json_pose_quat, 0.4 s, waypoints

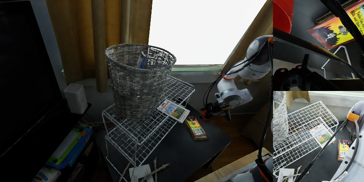R 499 -305 120, 41 39 -83, -69 73 0, 88. Camera 22 457 869, 73 -31 -61, -35 -94 6
{"arm": {"position": [0.499, -0.305, 0.120], "rotation": [0.273, -0.354, 0.888, 0.109], "gripper": 0.088}}

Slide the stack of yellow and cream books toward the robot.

{"arm": {"position": [0.535, -0.250, 0.064], "rotation": [0.272, -0.355, 0.888, 0.110]}}
